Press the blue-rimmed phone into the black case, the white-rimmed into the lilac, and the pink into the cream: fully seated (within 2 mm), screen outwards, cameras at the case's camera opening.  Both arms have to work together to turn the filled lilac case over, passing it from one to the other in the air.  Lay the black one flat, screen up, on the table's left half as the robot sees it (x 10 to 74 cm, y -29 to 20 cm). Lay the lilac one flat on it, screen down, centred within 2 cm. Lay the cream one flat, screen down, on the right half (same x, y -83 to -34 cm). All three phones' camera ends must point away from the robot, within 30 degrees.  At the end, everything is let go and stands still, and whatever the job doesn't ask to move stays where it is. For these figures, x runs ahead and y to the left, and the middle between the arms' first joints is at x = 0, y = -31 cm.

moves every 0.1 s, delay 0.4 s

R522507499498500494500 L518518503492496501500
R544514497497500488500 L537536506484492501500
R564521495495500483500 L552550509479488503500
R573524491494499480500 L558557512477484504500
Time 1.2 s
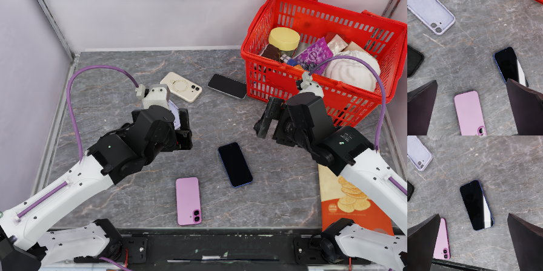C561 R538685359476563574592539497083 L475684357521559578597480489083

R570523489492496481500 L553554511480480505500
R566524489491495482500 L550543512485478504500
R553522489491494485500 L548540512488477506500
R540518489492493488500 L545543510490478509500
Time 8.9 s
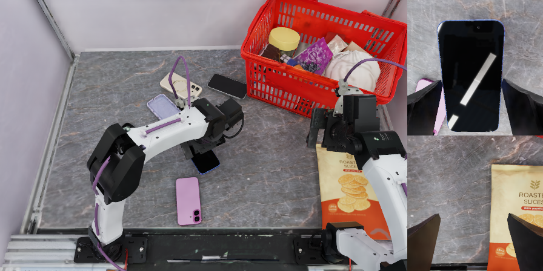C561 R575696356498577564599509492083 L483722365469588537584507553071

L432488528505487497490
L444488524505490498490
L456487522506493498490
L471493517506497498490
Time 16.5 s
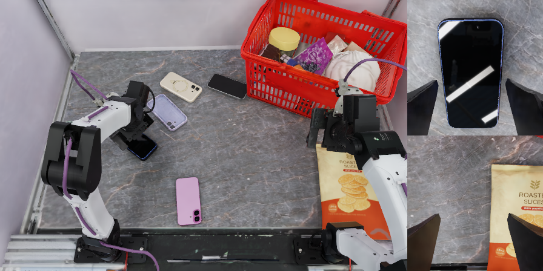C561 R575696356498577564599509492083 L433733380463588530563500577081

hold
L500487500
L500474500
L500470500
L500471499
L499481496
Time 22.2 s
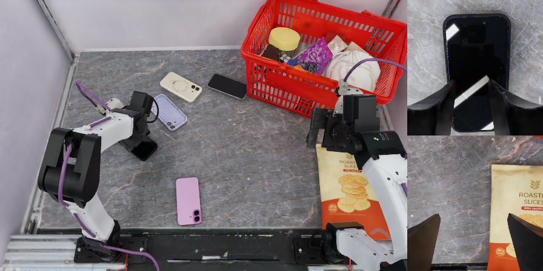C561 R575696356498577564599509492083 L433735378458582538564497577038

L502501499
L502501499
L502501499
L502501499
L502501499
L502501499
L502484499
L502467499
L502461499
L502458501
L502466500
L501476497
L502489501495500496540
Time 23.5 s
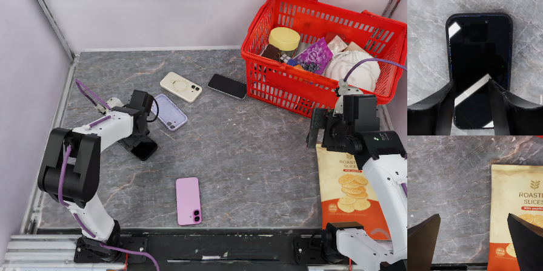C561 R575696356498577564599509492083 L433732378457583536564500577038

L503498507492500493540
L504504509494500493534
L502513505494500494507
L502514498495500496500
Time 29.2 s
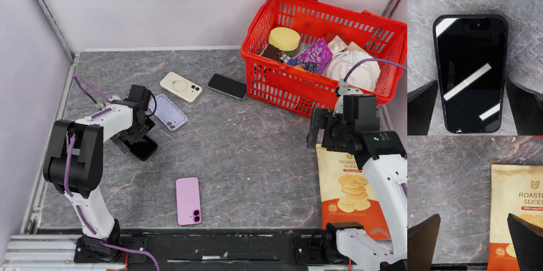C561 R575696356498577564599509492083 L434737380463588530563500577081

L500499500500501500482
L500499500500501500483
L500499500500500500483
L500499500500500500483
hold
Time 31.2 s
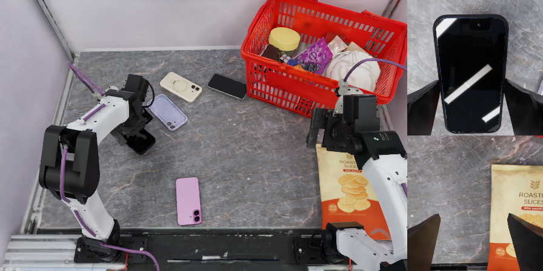C561 R575696356498577564599509492083 L435725380468589533573501569075

L506496514509530499490
L505498514509519499490
L504501513508510498490
L502502511507506498490
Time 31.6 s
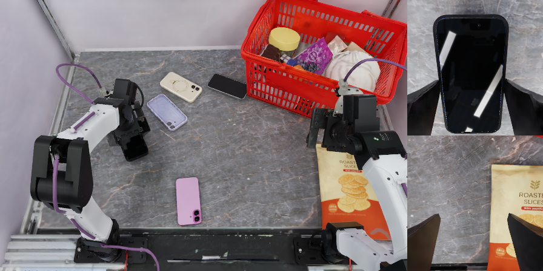C561 R575696356498577564599509492083 L434728377485592537594502533075

L502499512507504497490
L501497511506503497490
L501495510506502498490
L501495509505501498490
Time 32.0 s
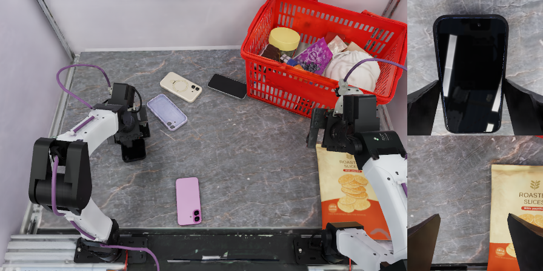C561 R575696356498577564599509492083 L435730377490591541598502519075

L501495508505501498490
L501495508504501498490
L500495507504501498490
L500496506503501498490
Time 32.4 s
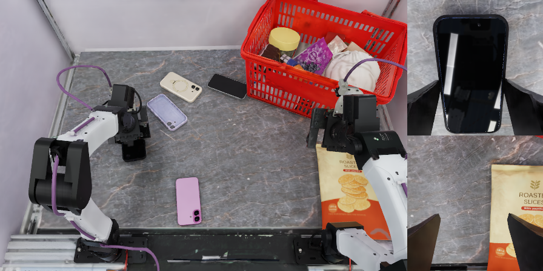C561 R575696356498577564599509492083 L435731378491590543598501518075

L500496504
L501497502
L501497500
L501498500
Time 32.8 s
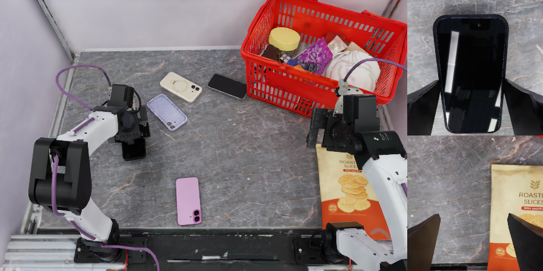C561 R575696356498577564599509492083 L435731380492589545598499518075

L500498500
hold
hold
hold
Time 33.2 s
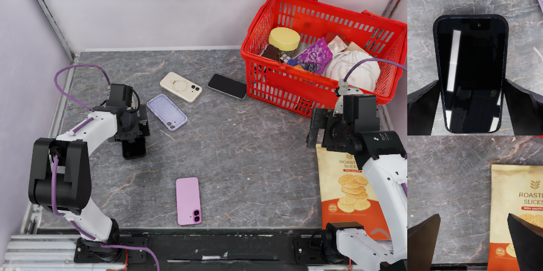C561 R575696356498577564599509492083 L435730380494589546599498517075

hold
L500504499
L501509499
L501513500
L502515500
L502515502
L502516502
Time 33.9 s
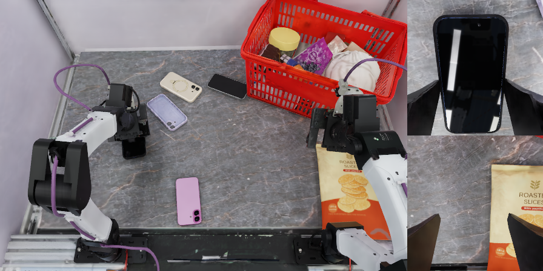C561 R575696356498577564599509492083 L435730380494588546599498517075

L503516502
L503517501
L503516501
L503515500
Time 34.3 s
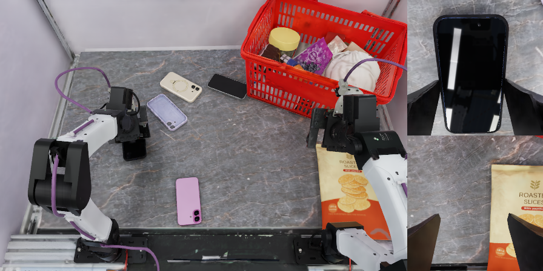C561 R575696356498577564599509492083 L435732380494588547599498517075

L503513500
L503512499
L503511499
L503511498
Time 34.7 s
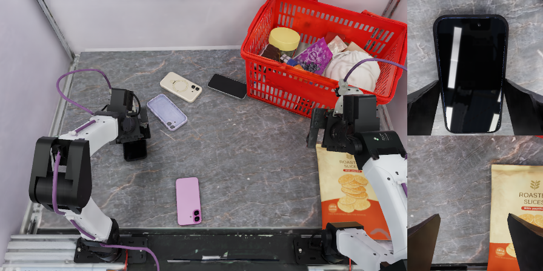C561 R575696356498577564599509492083 L435734381494588548599498517075

L503510498
L502506498
L501502500
hold
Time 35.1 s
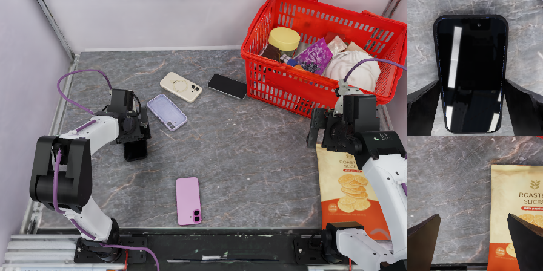C561 R575696356498577564599509492083 L435735381494588547599498517075

hold
hold
hold
L500500499500500500514
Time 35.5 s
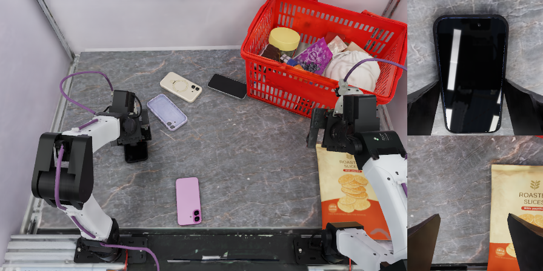C561 R575696356498577564599509492083 L435737380494588546599498517075

L500500500500500500508
L500500500500500501507
hold
L499501497
L498501497
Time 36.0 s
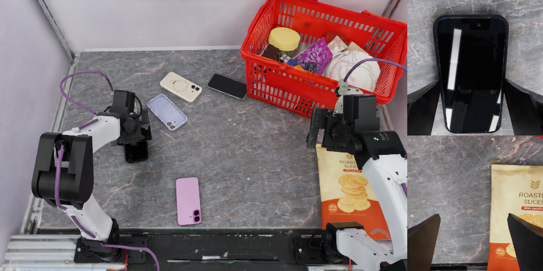C561 R575696356498577564599509492083 L435737381494588547599498517080

L498501497
L498501498
L498501498
L498501497
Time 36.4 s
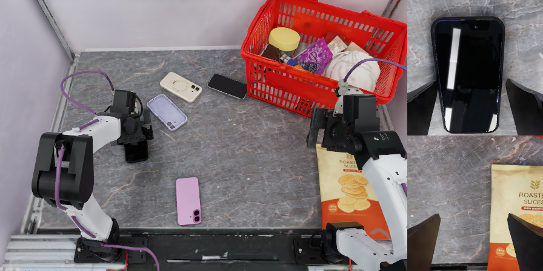C561 R575696356498577564599509492083 L436737381494588547599498517081

L498501498
L499501498
L499501498
L500501498
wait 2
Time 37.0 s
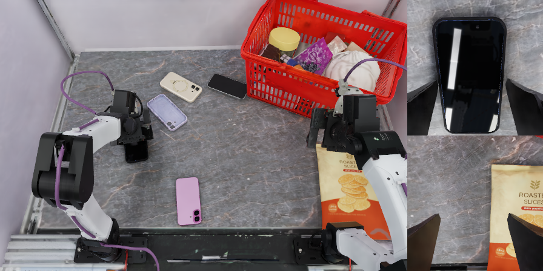C561 R575696356498577564599509492083 L435737381493588547599498517081

hold
hold
L500491500
L500483500
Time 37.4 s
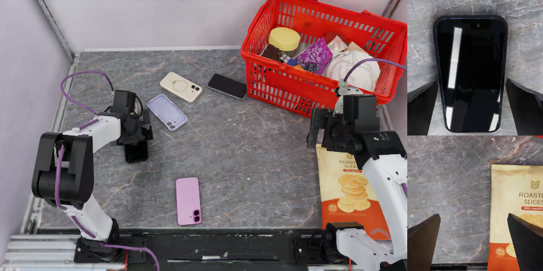C561 R575696356498577564599509492083 L435737381493588546599499517081

L500474500
L501465505
L501451508504500499500
L501444508504500499500
L517448515506504499500
L533456522508508499500
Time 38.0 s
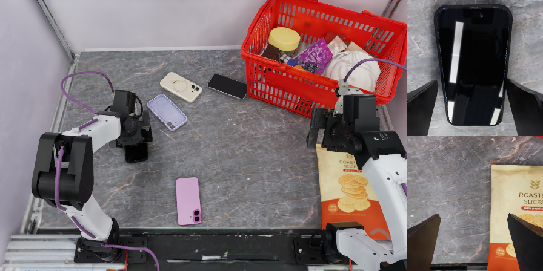C561 R575696356498577564599509492083 L435735379493590543599500517081

L553473531510514499500
L565487539512517498500
L569498547513517498485
L571500554516517498485
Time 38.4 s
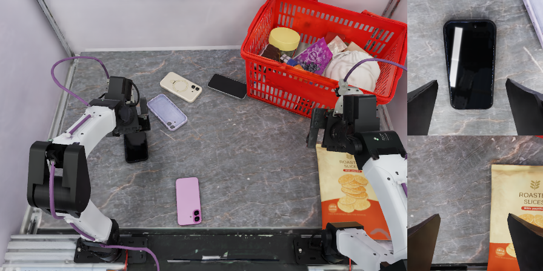C561 R575696356498577564599509492083 L438721383494587548599499514081

L573494560520518497483
L574488564523518496494
L575485565524519496500
L575485564524519496500
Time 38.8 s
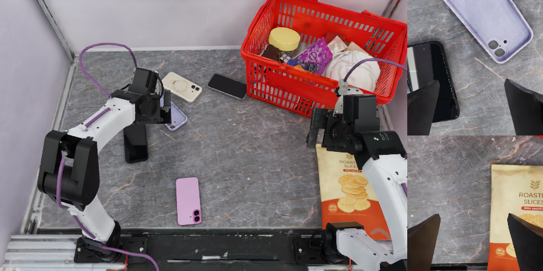C561 R575696356498577564599509492083 L459722392504585553600497496067

L574485561523519496500
L573485558522519495500
L565487554520517495500
L558488551518516495500
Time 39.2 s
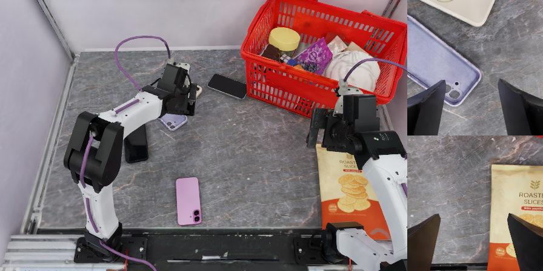C561 R575696356498577564599509492083 L480724407516576563598497478062

L546492546514512496500
L537495543511510496500
L528495535508507497500
L521496528506506497500
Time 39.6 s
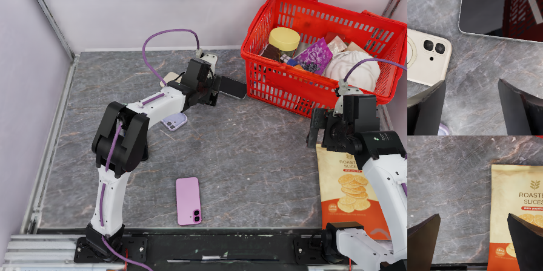C561 R575696356498577564599509492083 L499726421527566570593500464062

L514493518505505497500
L509492511504504498500
L506491507503504498500
L506490507503504498500
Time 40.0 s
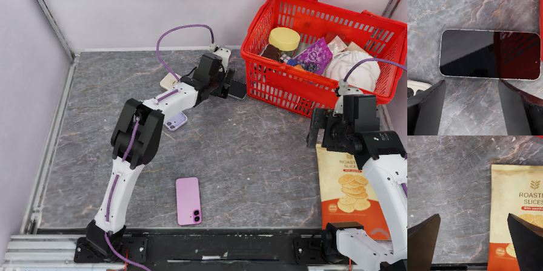C561 R575696356498577564599509492083 L507729431532561573592501460062

L506491506503504498500
L506491506503504498500
L505492506503503498500
L503494505502502499500
L501497504
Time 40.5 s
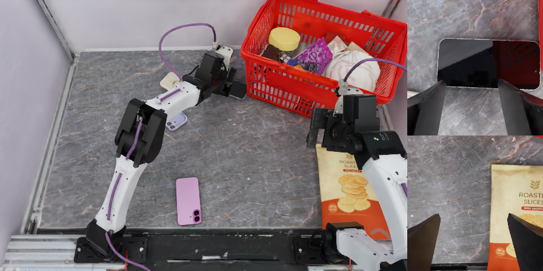C561 R575696356498577564599509492083 L508729432533560573591501459062

L500498503
L499499502
L498499502
L499499502
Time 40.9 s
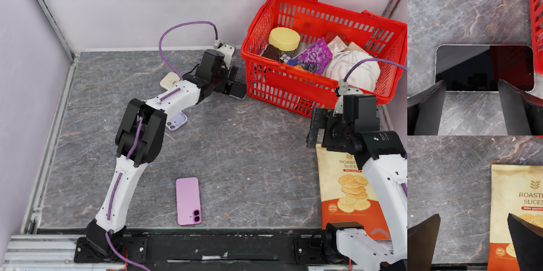C561 R575696356498577564599509492083 L510727433536559573590500456062

hold
hold
hold
hold
L502499510503501498500
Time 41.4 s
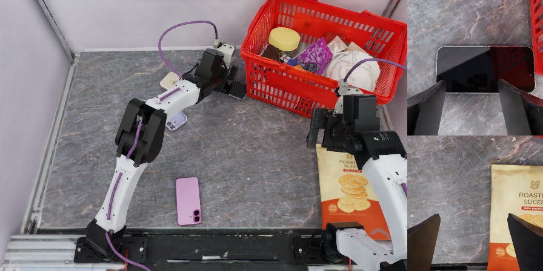C561 R575696356498577564599509492083 L510727434536558573590500456062

L504499519505503498500
L509500528508503496500
L512502531509503496500
L515503530509502495500
L519502528509502495500
L518503524508502496500
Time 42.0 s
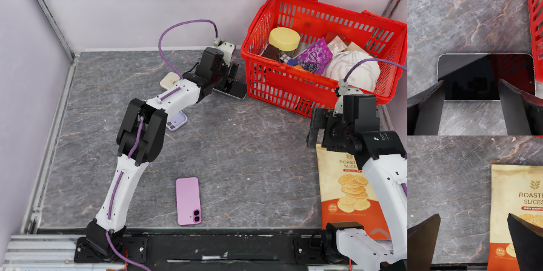C561 R575696356498577564599509492083 L511727439538554575589500455062

L516504520506502497500
L512508512503502499500
L509511507
L506515500
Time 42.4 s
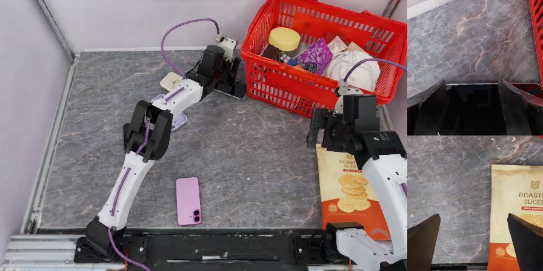C561 R575696356498577564599509492083 L515729448540546579589500455062

L505518497496501502500
L503520495495501503500
L503519495495501503500
L500519490492501504500
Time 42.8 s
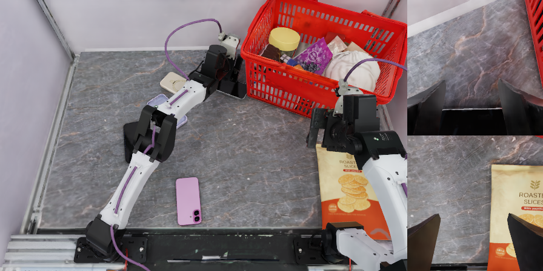C561 R575696356498577564599509492083 L518731453542540581589500454062

L498519486489501506500
L497518483488501506500
L497518482488501506500
L495521480488501506500
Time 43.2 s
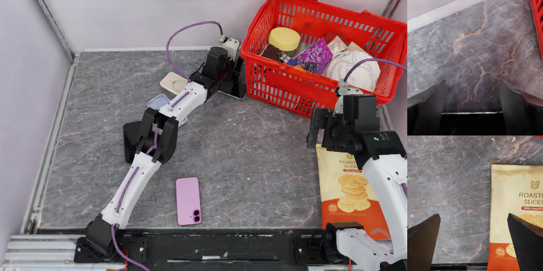C561 R575696356498577564599509492083 L518735454541543580589500454062

L495520479487501506500
L493519474485501507500
L490518470482501509500
L488518465481501510500
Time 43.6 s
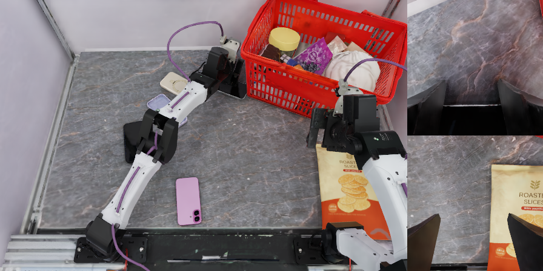C561 R575696356498577564599509492083 L517737452540548578589501454062

L486517462480501510500
L486516459480501510500
L486515458481501509500
L488514461483501508500
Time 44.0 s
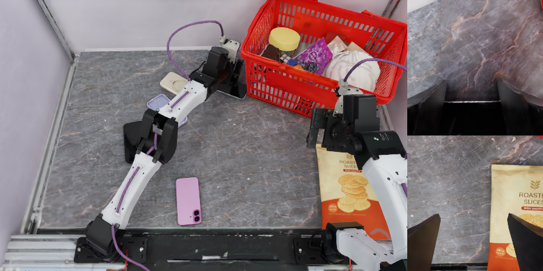C561 R575696356498577564599509492083 L517737450539552576589500454062

L490513462484501508500
L493513469487502507500
L495513473489502506500
L495512475490501505500
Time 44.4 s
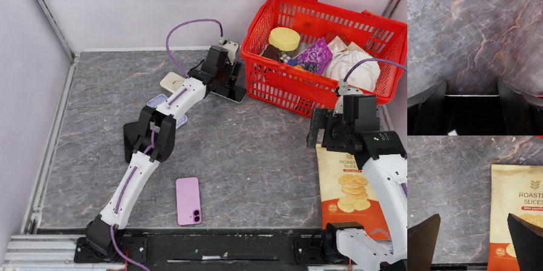C561 R575696356498577564599509492083 L513737444536561571589500454062

L496512476490501505500
L497512477490501505500
L497512478490501505500
L496512480491501504500
